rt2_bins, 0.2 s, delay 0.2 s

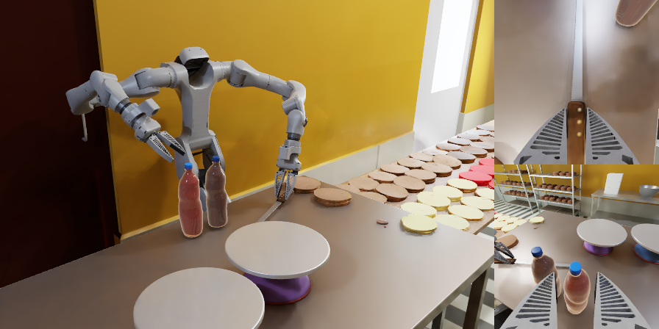R 403 -383 308, 73 33 -60, 41 -91 0, 69. L 493 79 43, 15 -40 -91, -93 -37 1, 33. Camera 1669 -1187 812, -70 63 -34, 67 74 0

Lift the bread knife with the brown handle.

0 128 128 128 128 128 128 106 129 128 128 128 128 127 255
